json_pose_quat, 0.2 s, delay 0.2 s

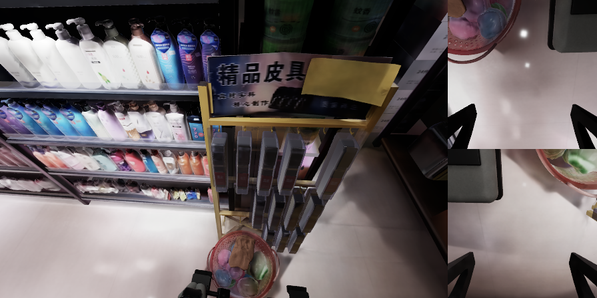R 341 -171 558, -1 1 -100, 100 1 -1, 89. L 349 172 559, 0 -1 -100, -100 3 0, 90. Base. Camera 295 41 1511, 63 11 -77, 13 -99 -4
{"right": {"position": [0.341, -0.171, 0.558], "rotation": [0.008, -0.704, -0.711, 0.001], "gripper": 0.089}, "left": {"position": [0.349, 0.172, 0.559], "rotation": [0.004, 0.698, -0.716, 0.006], "gripper": 0.090}, "base": [0.000, 0.000, 0.000]}

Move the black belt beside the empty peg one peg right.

{"base": [0.004, 0.020, 0.000]}
